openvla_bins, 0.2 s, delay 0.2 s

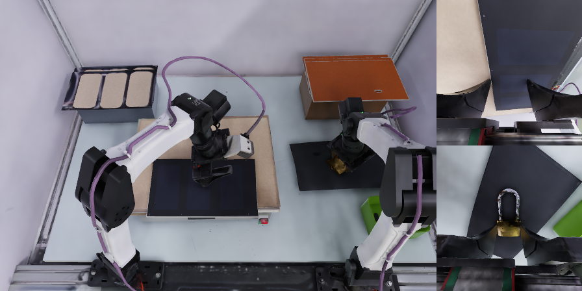R 390 48 1020, 33 32 89, 52 72 -46, 57. L -31 66 902, 30 58 76, 2 79 -61, 86. Camera 937, -2 -54 -84

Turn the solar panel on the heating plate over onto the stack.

128 128 128 128 128 128 47 128 127 128 128 128 127 255
